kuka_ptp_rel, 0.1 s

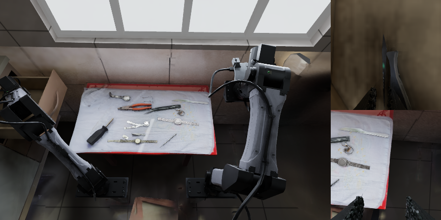R joints -13 77 99 -86 -6 -14, 272 -270 314, 44 2 -90, 3 -100 0, 43. L joints 47 140 111 -25 -28 42, 346 721 52, 0 69 -72, 24 -70 -67, 14. Camera -117 -25 856, 51 -1 -86, 0 -100 1

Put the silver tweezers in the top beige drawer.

R: GRIP(43.6)
L: PTP_REL {A1 -0.60, A2 -3.23, A3 -1.06, A4 -2.27, A5 -0.21, A6 -0.54}
L: GRIP(14.2)
